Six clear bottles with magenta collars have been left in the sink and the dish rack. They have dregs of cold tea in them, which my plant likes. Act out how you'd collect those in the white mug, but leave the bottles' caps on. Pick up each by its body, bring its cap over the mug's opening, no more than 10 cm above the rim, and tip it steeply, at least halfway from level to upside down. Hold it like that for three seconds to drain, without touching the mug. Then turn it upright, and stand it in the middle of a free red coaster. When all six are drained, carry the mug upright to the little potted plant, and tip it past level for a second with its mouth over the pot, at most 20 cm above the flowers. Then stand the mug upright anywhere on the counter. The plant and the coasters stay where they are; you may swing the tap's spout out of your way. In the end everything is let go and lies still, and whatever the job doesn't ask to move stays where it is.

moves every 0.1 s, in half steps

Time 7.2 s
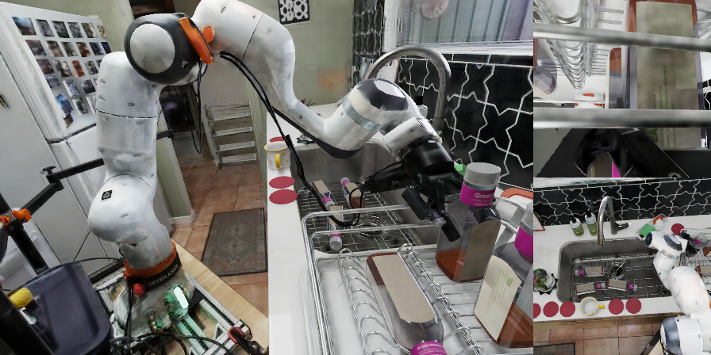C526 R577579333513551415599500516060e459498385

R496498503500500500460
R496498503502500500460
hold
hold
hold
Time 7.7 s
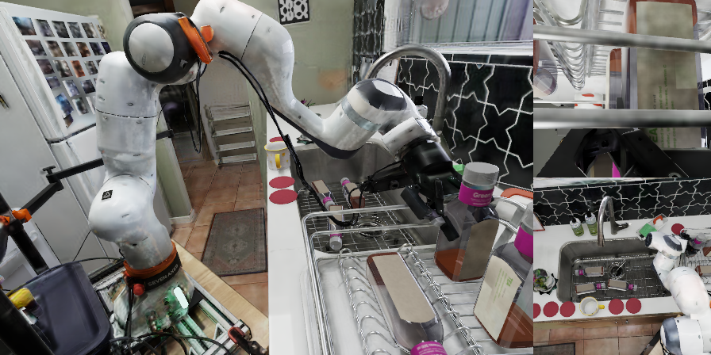C526 R577579333514551415599500516060e458498385

hold
R500478500
R500458500
R500422500
R500392500500498502490
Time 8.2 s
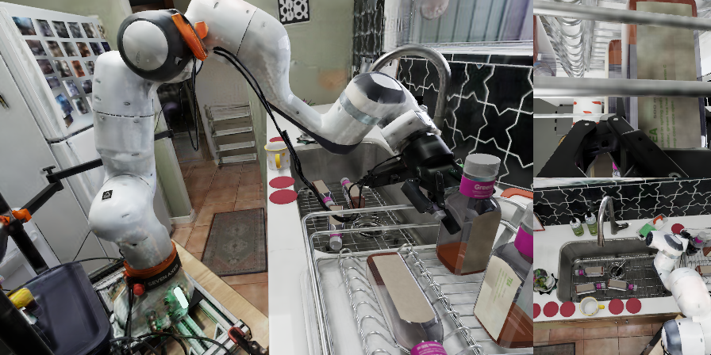C526 R577576334515551415599498516060e457497385

R496358501499496504490
R493338505497494507490
R483348518494490513490
R475368531494486520490
R456408559486480535490
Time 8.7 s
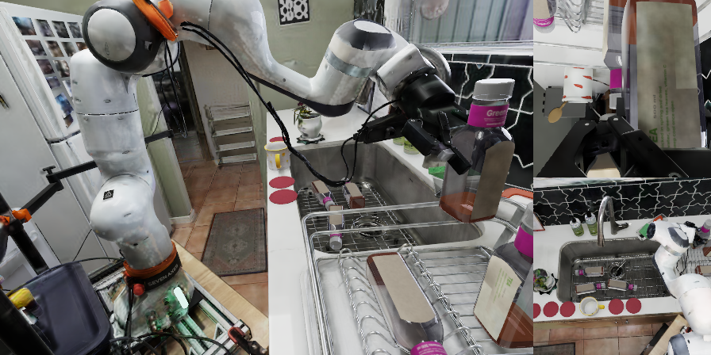C526 R575547336521550416597502525060e445491383

R443436582480476547490
R422470613473468560490
R405488632468464567490
R397500642463460570490
R393504643461460571490
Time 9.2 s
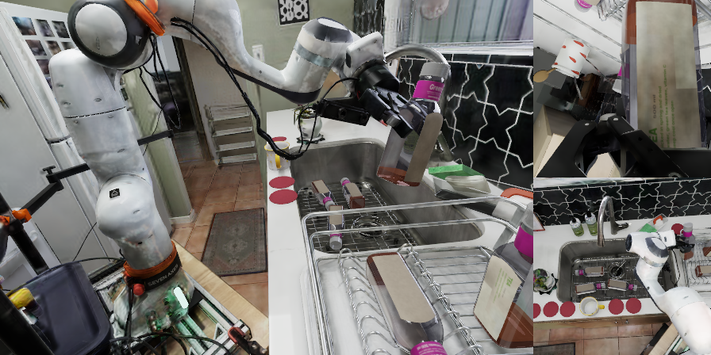C526 R562544360522545413582540542060e435488385

R395506641460460567490
R398508638459460563490
R402508637458458557490
R406508636457458553490
R410508637456456547490
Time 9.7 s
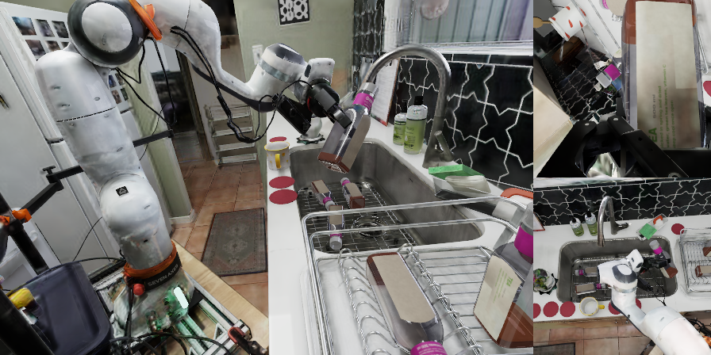C526 R545549387531536412550572547060e428486387

R413506639454456546490
R415504641451456542490
R418504644449456540490
R421502648444456539490
R425502651441454540490
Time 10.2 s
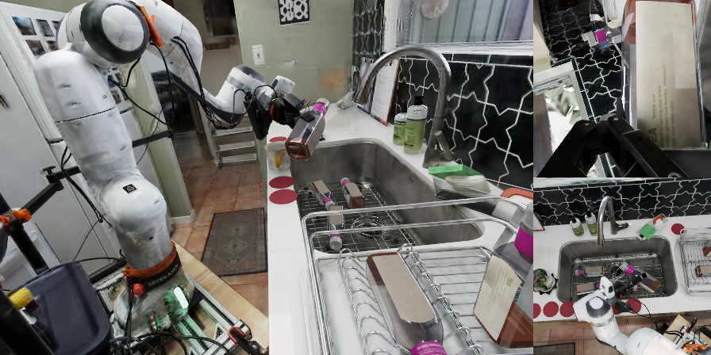C526 R526553419552522417511594532060e424486393

R430500656434454539490
R433500660430454540490
R436496663418456540490
R439492667410456540490
R450488660399460536490
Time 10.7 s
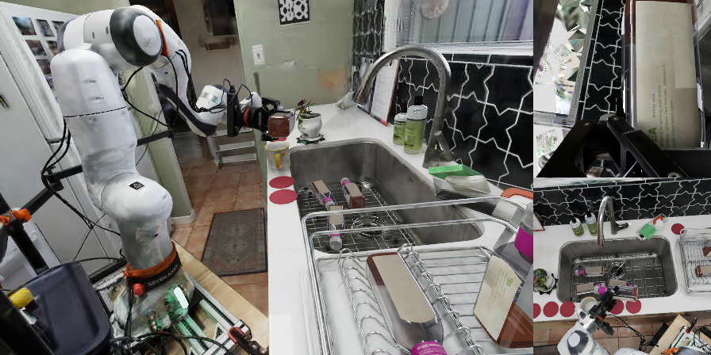C526 R511554449575502434483597484060e423488401

R458488653392464533490
R474488627395476526490
R486490605402484521490
R494492574421494513490
R498494555438498506490
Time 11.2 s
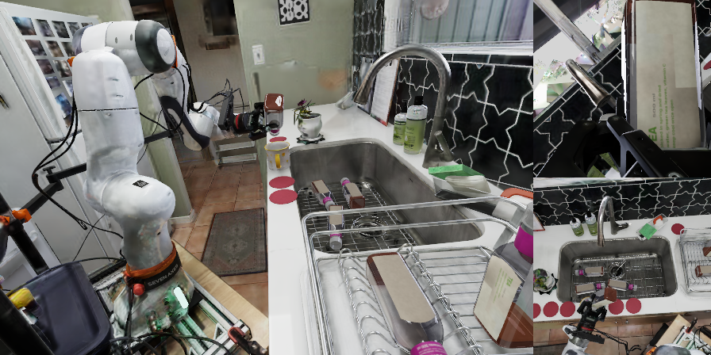C526 R505553469587482455477567429060e425492410

R501492535460502502490
R500492522478504500490
R501490514487504498490
R500488512493504497490
R500488512495504497490
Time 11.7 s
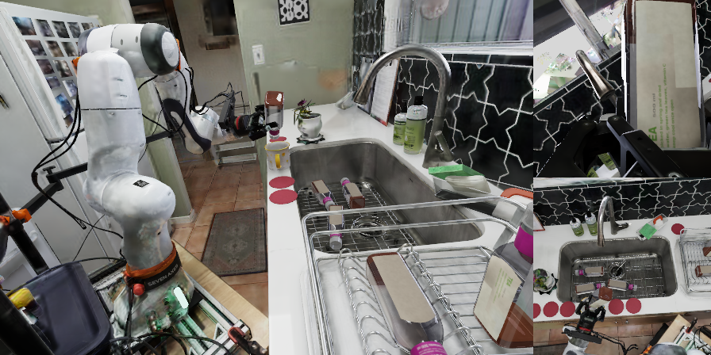C526 R505554472588478457477558422060e426493412

R500490510495504497490
R500494510
R502498510
R502500510
R503502506
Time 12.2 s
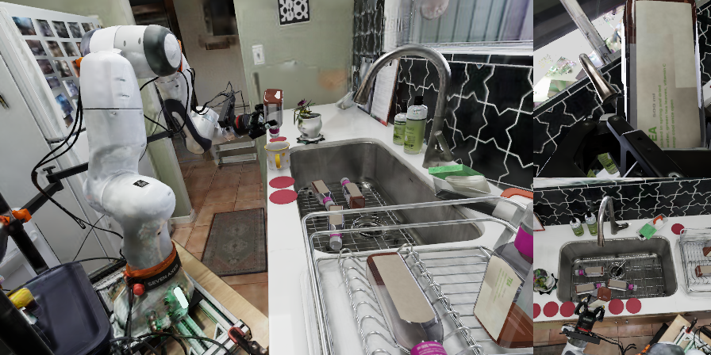C526 R505552473587476457476556421060e426494413

R503502504
hold
hold
hold
hold
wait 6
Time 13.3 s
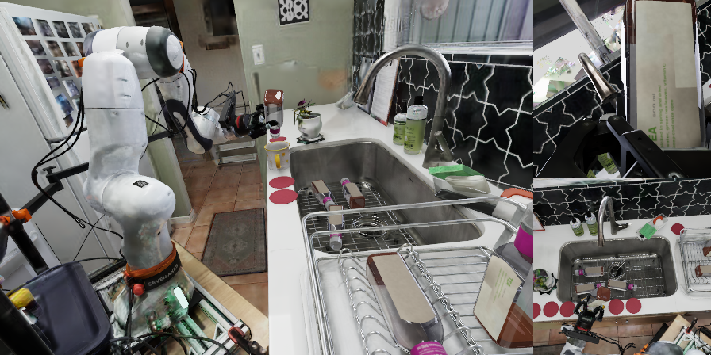C526 R505553473587476456476556421060e427494414

hold
hold
hold
hold
hold
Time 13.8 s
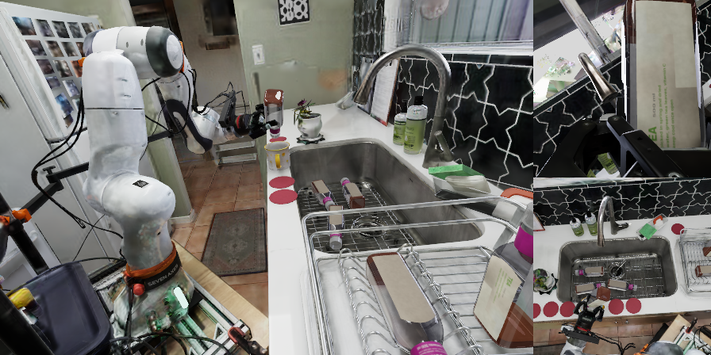C526 R505553473587476456476556421060e427494414

hold
hold
hold
hold
hold
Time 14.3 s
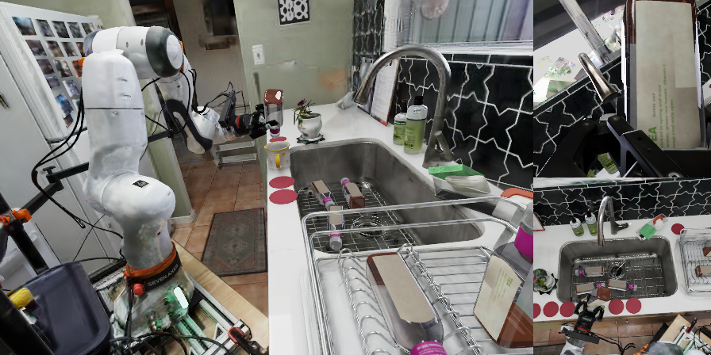C526 R505553473587476456476556421060e427494414

hold
hold
hold
hold
hold
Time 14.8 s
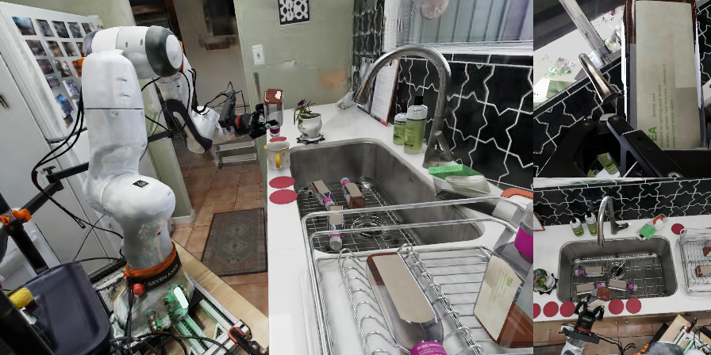C526 R505553473587476456476556421060e427494414

hold
hold
hold
hold
hold
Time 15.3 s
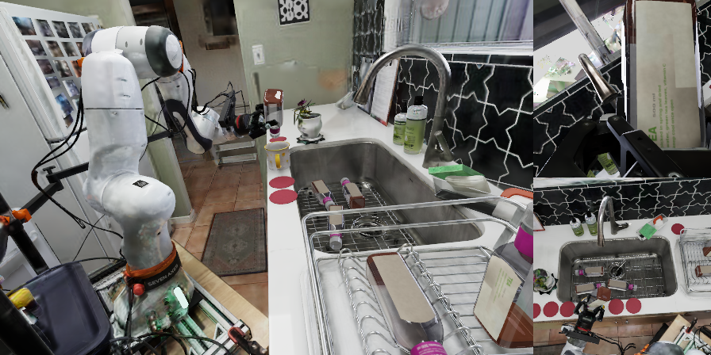C526 R505553473587476456476556421060e427494414

hold
hold
hold
R502504508517496503490
R505506513534494506490
R506510531563490508490
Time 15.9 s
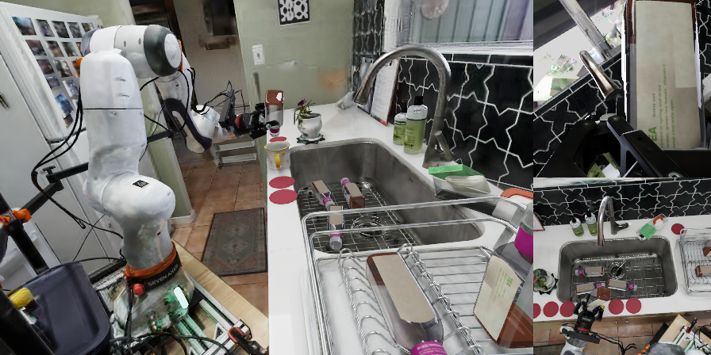C526 R506553474588478457478560423060e426494413

R507514546586488514490
R506516574607488518490
R504516595620490520490
R502516626624494521490
R501520651627496522490
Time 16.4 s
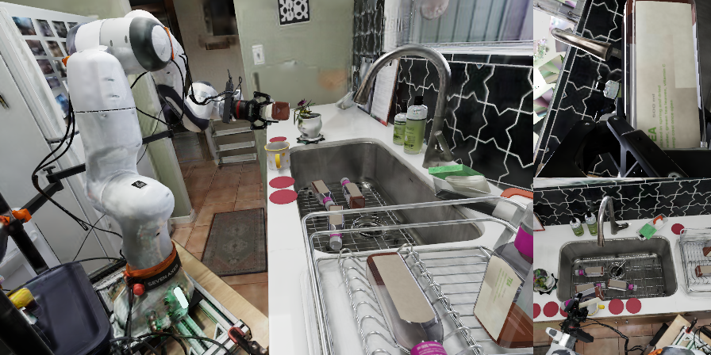C526 R506555490593516467476595478060e424491408

R499524671621498525490
R497530684615500527490
R496536690607504528490
R495546696601506529490
R496556700600508532490
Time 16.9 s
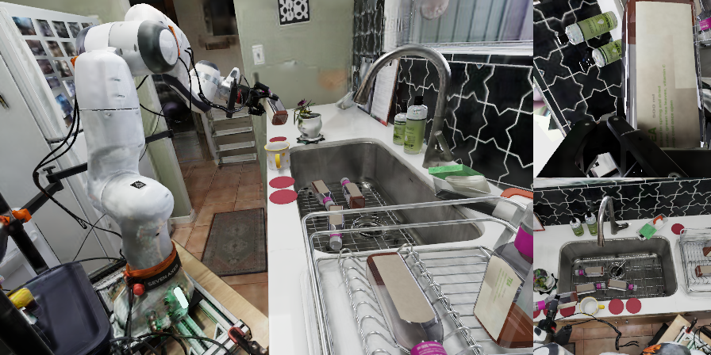C526 R504555523590544496462581544060e427493411

R496562702598510534490
R500570702599512536490
R504576701599514536490
R510582690594516531490
R517586680588516526490
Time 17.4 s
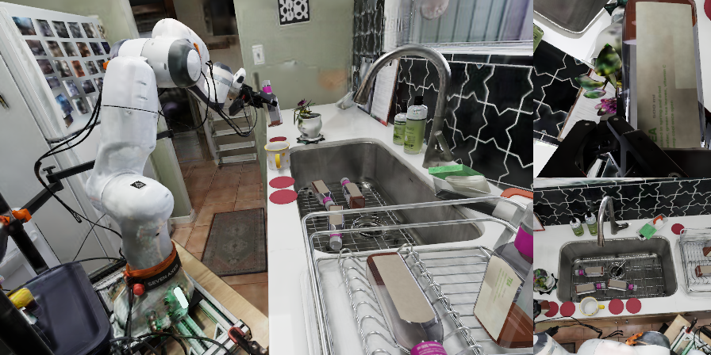C526 R501562553581554523453536580060e434501422

R518594647569514521490
R517600621554512516490
R514594583534510510490
R511586559521508504490
R510572539511506502490
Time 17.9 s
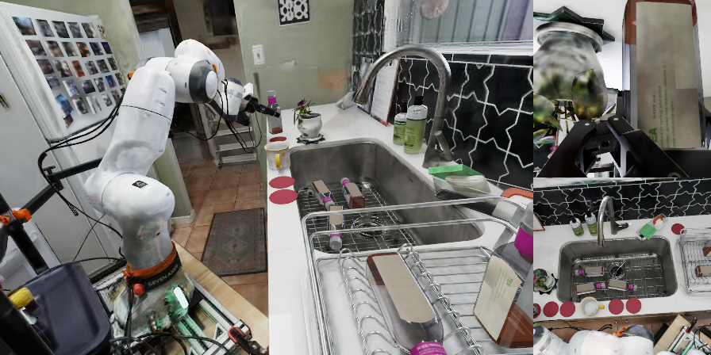C526 R503576571577552537455502589060e440513433

R507560527506504499490
R508544521
R507532517
R507526515
R507522515
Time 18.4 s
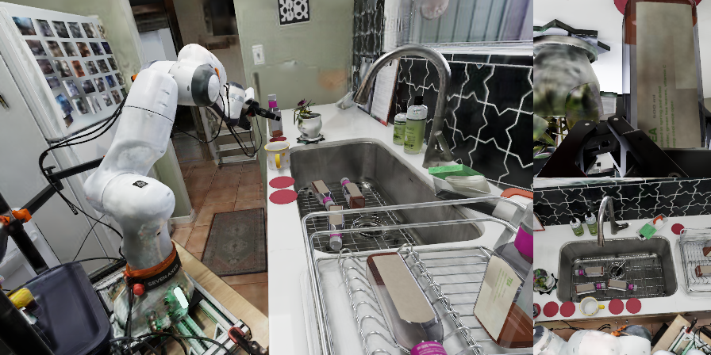C526 R503580572577552538456500590060e441515435

R507524515
R507524515
R505524513
R504518511
R503510507
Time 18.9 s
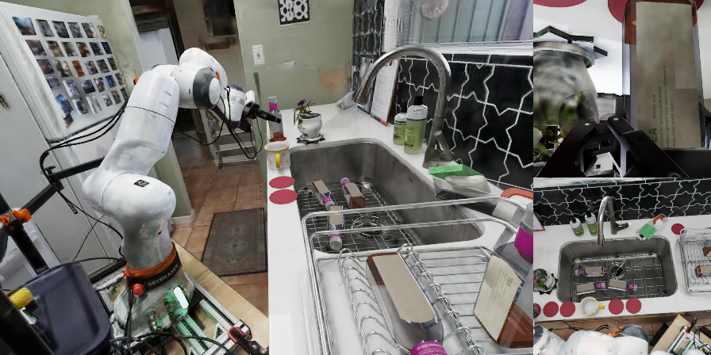C526 R503584574577551537457500590060e440518437

R504500501
R504494497
R501494496
R499496494
R499498494
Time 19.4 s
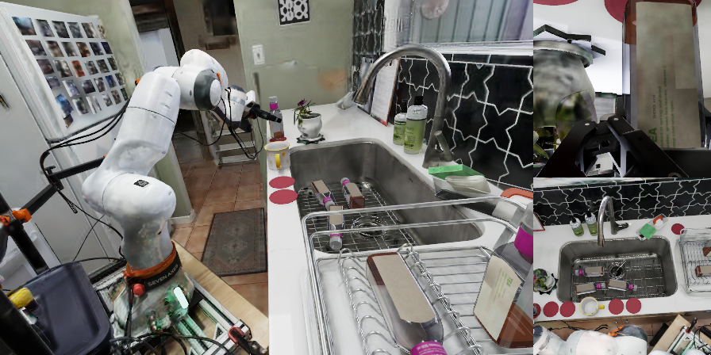C526 R504584575577551537457500590060e441519438

R499498494
R499498494
R499500494
R499500494
R499500494
R500500490
R499498486
R501502485
R501506485
R501510485
R502510487
R500508490500502500528
R500504490500502500528
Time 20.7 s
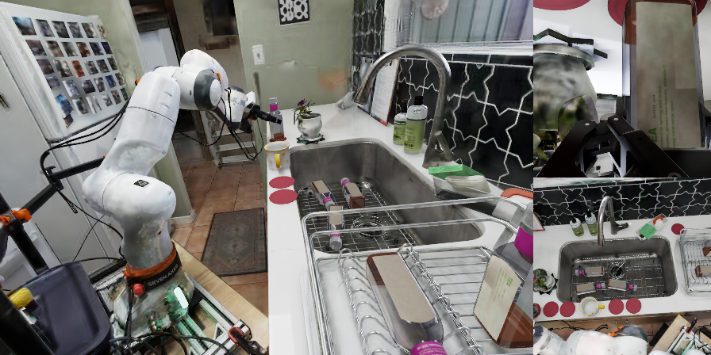C526 R504585574577551537457500590060e441518438

R500502492500502500528
R500502492500500500521
R500502492500500500513
R500502492
R500502492
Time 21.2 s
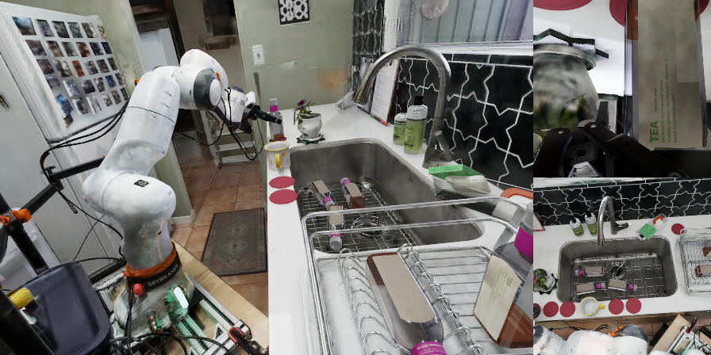C526 R504585574578551537457501590088e441518438

R499502494
hold
hold
hold
hold
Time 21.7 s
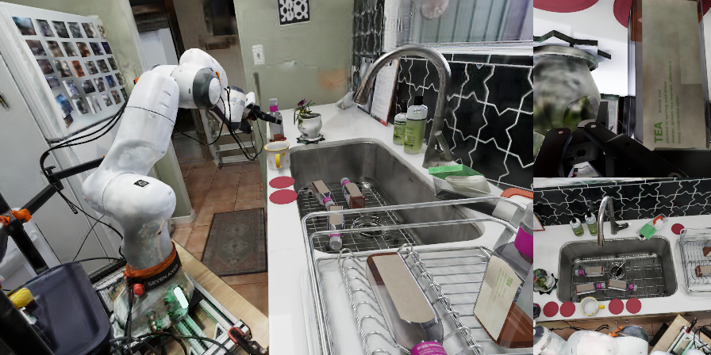C526 R504585573578551536457501590088e440517437

hold
R487476496
R474452491
R457430476503502504500
R440420463502504508500
R447436439505514515500
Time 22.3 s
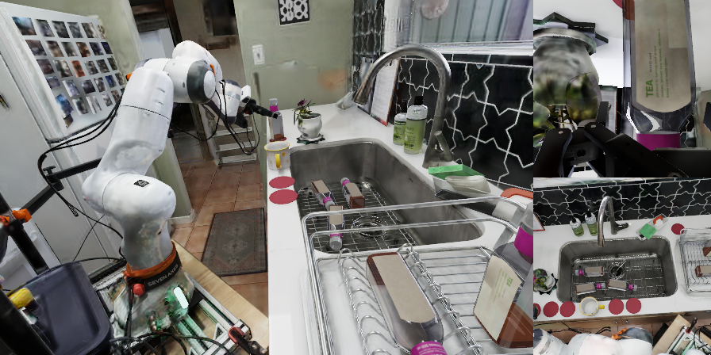C526 R499575571578550538457498590088e438512433

R458454421508520521500
R489488390515534536500
R513516367523546546500
R540536348531560555500
R552546339536570562500
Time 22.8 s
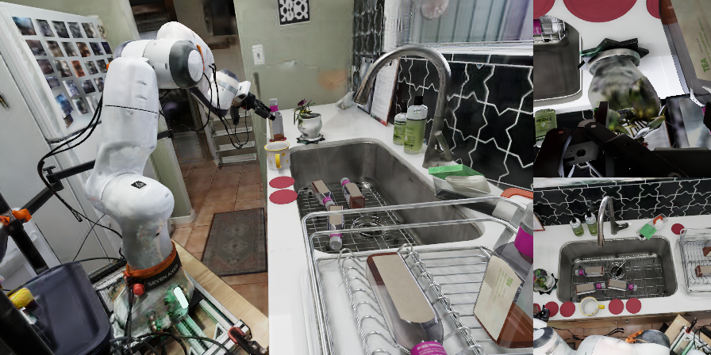C526 R501574551573564525486478597088e436501422

R559546344542576567500
R567542351544582569500
R580538366546586569500
R591536381547588566500
R608542406548586558500
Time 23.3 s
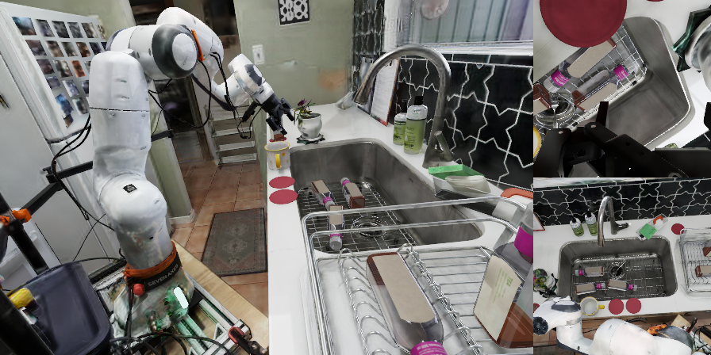C526 R519583520550586509551462577088e439496410

R620548428547582552500
R627562451543576545500
R633574470539570541500
R634592488530560537500
R639604502525554536500
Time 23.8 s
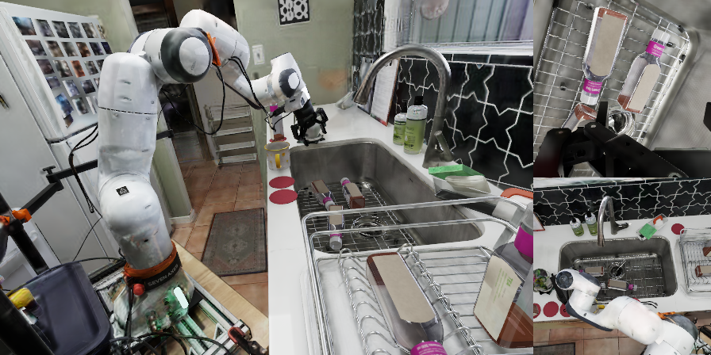C526 R542595502531595508588468535088e450500409

R634618507517546533500
R629630506508542533500
R617638506500536533500
R609642507496532531500
R591636515497524525500
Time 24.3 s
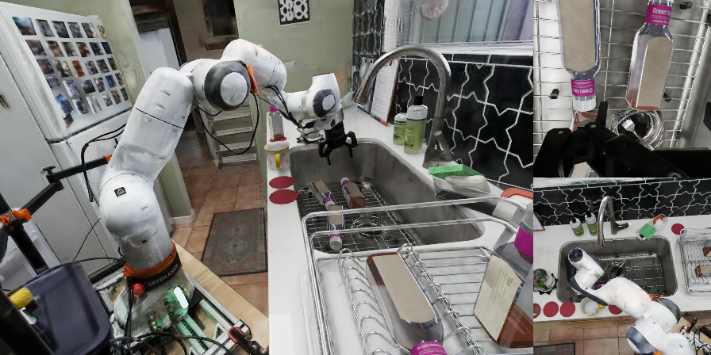C526 R561615494518598502598482512088e467516415

R576628522498518521500
R554606528501510514500
R537584534502506512500
R521550537503504507500
R511524537505502507500
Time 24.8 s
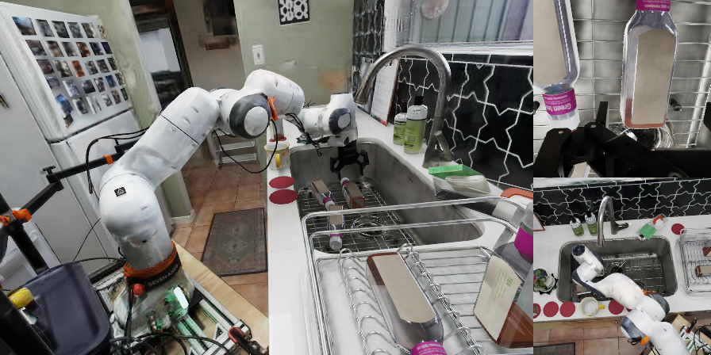C526 R571635493510599498599490505088e476536420

R504508534505500505500
R500502531505500505500
R499504527503500506500
R497506525503500506500
R503506524
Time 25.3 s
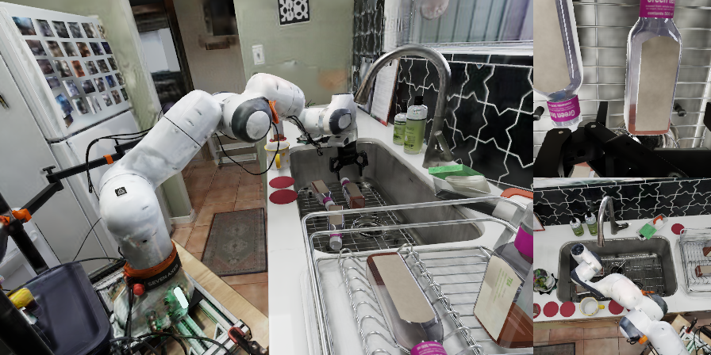C526 R570637495508600498600492504088e477539422

R510498520
R515490513
R513484506
R510486500
R504490497
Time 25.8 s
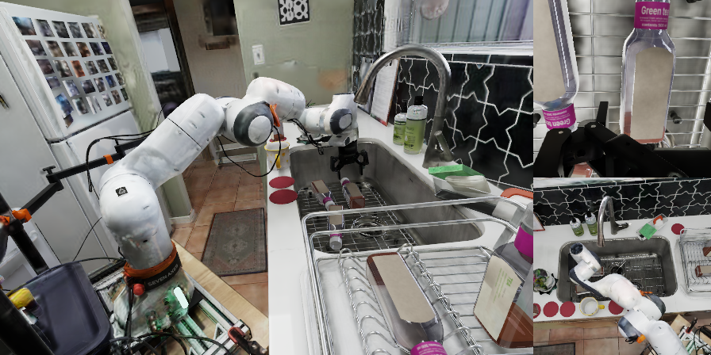C526 R572636497508600499600492504088e477542423

R500496498
R497500496
R495502497
R495502497
R495502497
R495502497
R495502497
R497502496
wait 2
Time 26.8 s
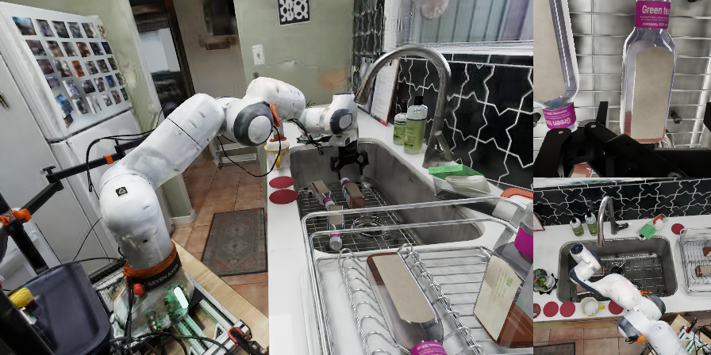C526 R572636497508600499600492504088e477543423

hold
R500496500
R500496500
R504520499500502502500
R510544498501502504500
R514582499501502506500
R518616501501504506500
R522620506
R525612512
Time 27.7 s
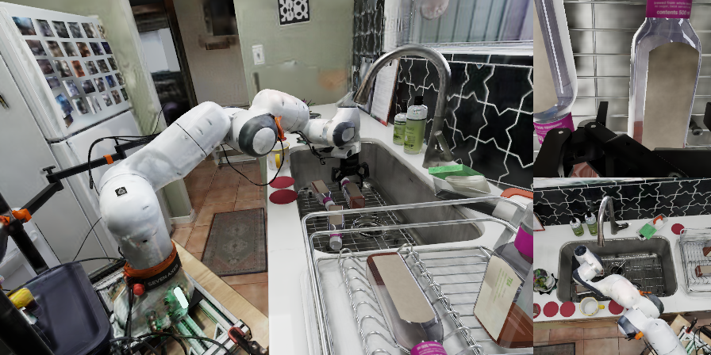C526 R571650494503600498600497502088e479550423

R523588516
R524564520
R523538522503498495500
R521518522503498495500
R516508519
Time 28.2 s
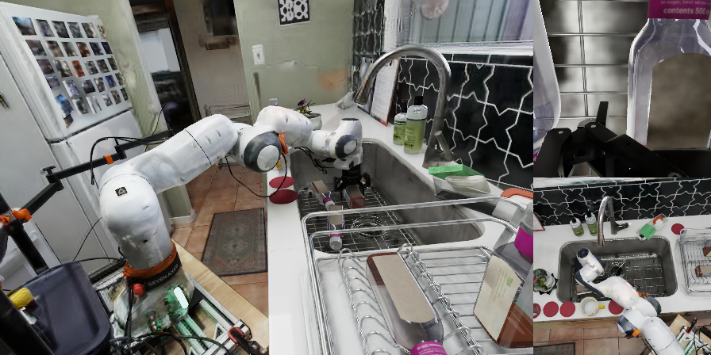C526 R573660495503600499600497502088e480561424

R511506514
R508506511502498498460
R506506511500498498460
R508504509500500498460
R512496510501500496460
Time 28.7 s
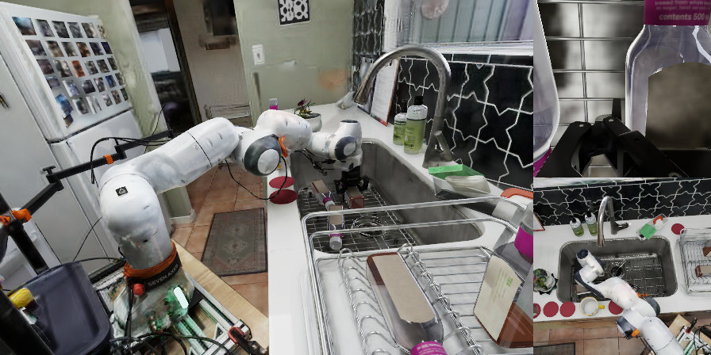C526 R573662496503600499600497503063e480564425

R514488510501500496460
R511486504502500498460
R509488502502502498460
R506490499502502500460
R502494498
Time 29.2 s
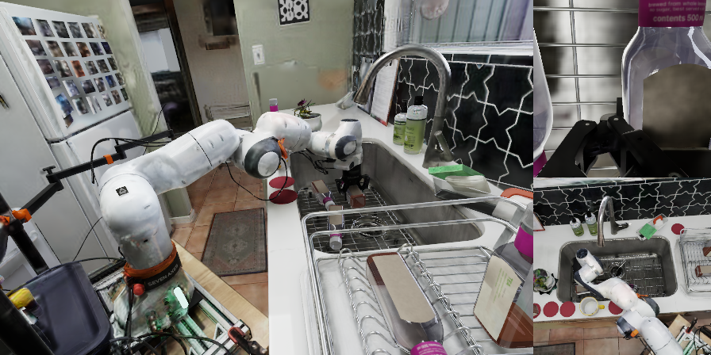C526 R574661497505600500600495503059e480566425

R500496498
R499498496
R499498496
R499478496
R498460498
R496426499500500498490
R492400500
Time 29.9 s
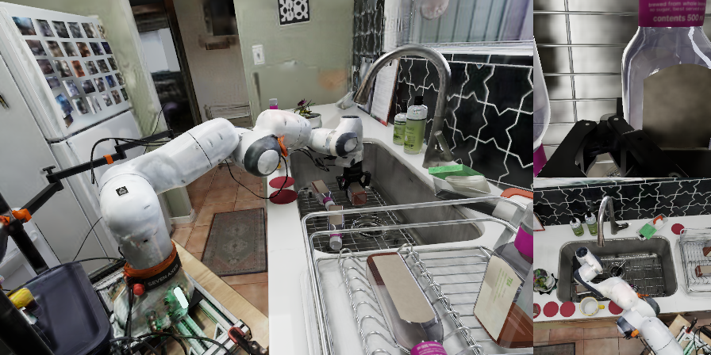C526 R576656497506600501600494502059e480562425

R485366497497498494490
R478342494494498491490
R469328488491496485490
R460322485490496482490
R449324479488490482490
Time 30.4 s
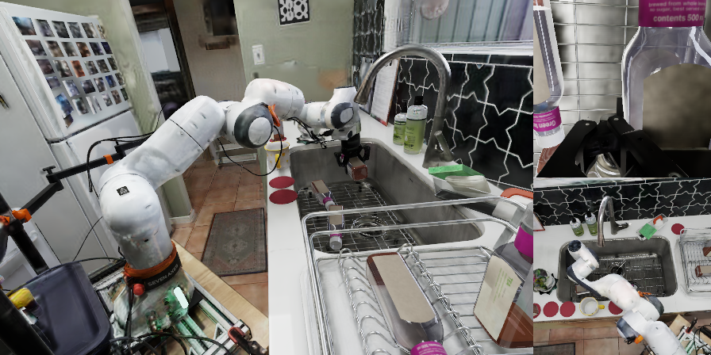C526 R576630500512599502599488505059e477544424

R444328472488484482490
R434336464490470490490
R424342456489458496490
R408352446489442506490
R393358443489430516490
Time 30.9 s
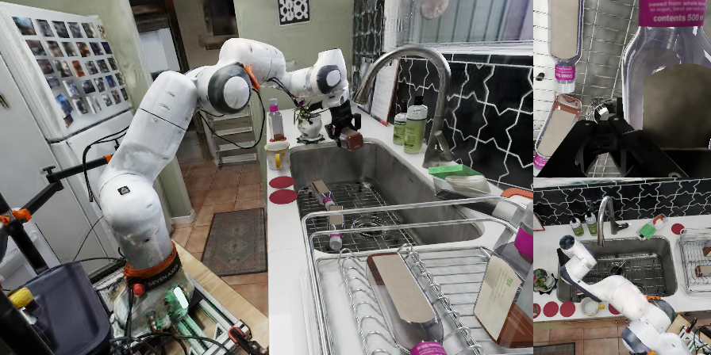C526 R567595497517599501595483528059e466518418

R372372439483414520490
R360384438479404520490
R352402443467398508490
R348416450458394496490
R361426464446400474490
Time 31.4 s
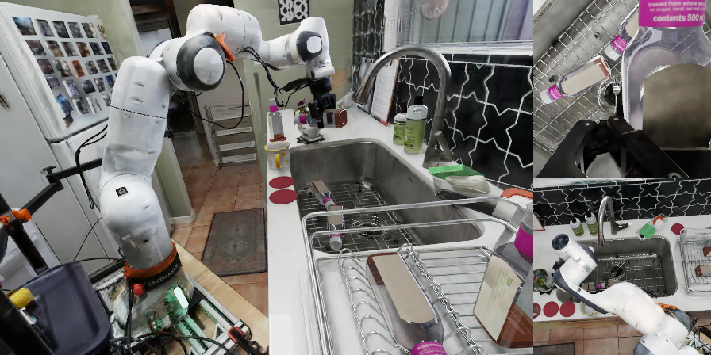C526 R545573490511599493562499579059e453503410

R373430476437406457490
R391434493431416440490
R403434504429424430490
R419440514430432424490
R431442522434436421490
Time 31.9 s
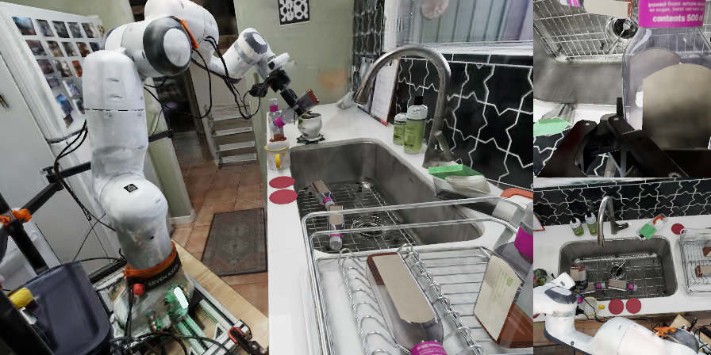C526 R526560493554578469520524595059e436494408

R445452523443446426490
R453458521452452432490
R466466515465462446490
R476470511473468456490
R485474505484478470490
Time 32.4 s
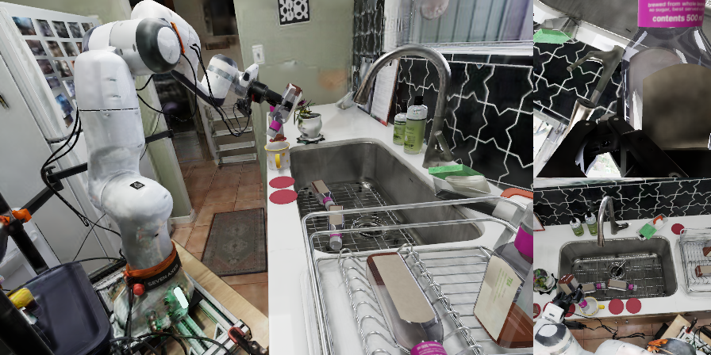C526 R519555497583547468509544589059e429492409

R488478502492484479490
R490480502497490486490
R491482504498490490490
R491484506498492490490
R491484506498492492490
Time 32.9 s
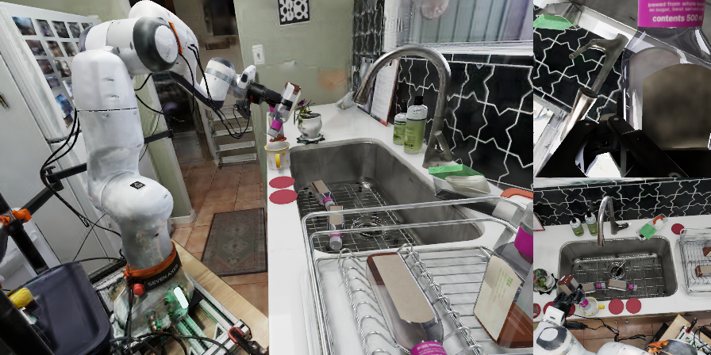C526 R519553497586540470509547588059e428491408

R491490506501492494490
R493494503501494496490
R496498503
hold
R503502506
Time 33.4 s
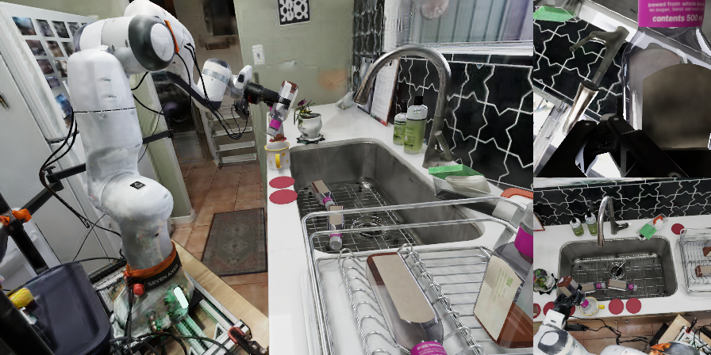C526 R518552497588538472508547588059e426491406

R503504506
R505502505
R505502503
R504502501
R504502501
R504502499
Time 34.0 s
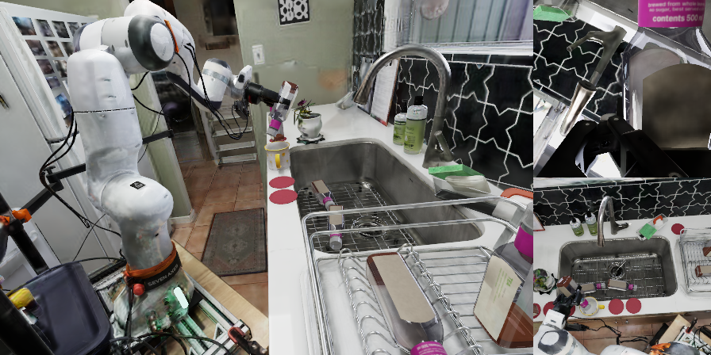C526 R518552498588538473507547588059e426491406

hold
hold
hold
hold
hold
hold
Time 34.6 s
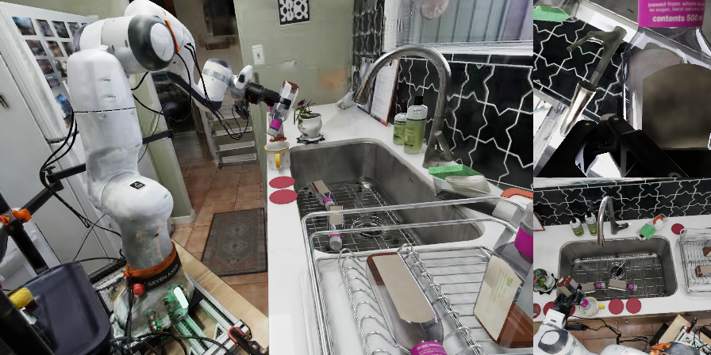C526 R518552497588538473507546588059e426491406

hold
hold
hold
hold
hold
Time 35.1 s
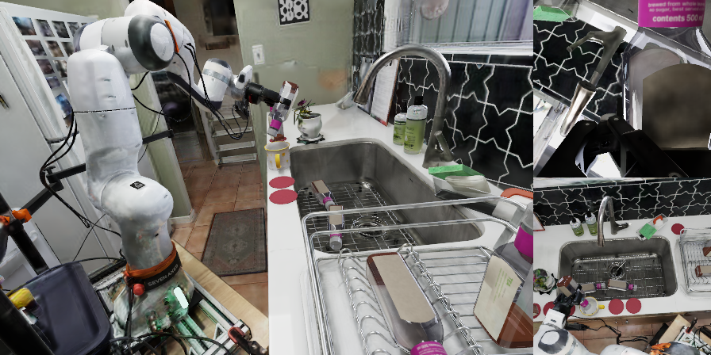C526 R518552497588538473507546588059e426491406

hold
hold
hold
hold
hold
